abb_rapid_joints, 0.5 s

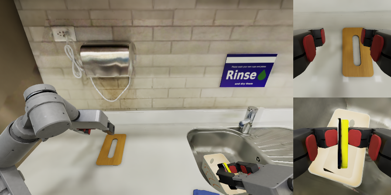R joints 102 -28 52 121 31 -42 -147, 598 -399 -63, 69 29 -67, 39 -92 0, 2. L joints -145 -94 142 -108 -11 119 -56, 710 240 112, 64 -1 -77, -6 -100 -4, 106. Torso joints 540. Base. Camera 124 -1 596, 90 -1 -44, -2 -100 -1
T_ROB_R: MoveAbsJ [102.2,-27.7,52.0,120.8,30.8,-41.6,-147.2], vmax, fine, tool0;
T_ROB_R: g_MoveTo 1.8;
T_ROB_L: MoveAbsJ [-144.7,-93.6,142.4,-108.1,-11.4,119.5,-56.3], vmax, fine, tool0;
T_ROB_L: g_MoveTo 106.0;
Set_torso [540.4];
Set_base [0.0,0.0,0.0];

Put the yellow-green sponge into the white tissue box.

T_ROB_R: MoveAbsJ [102.0,-27.6,52.0,120.6,30.6,-41.1,-147.1], vmax, fine, tool0;
T_ROB_R: g_MoveTo 11.7;
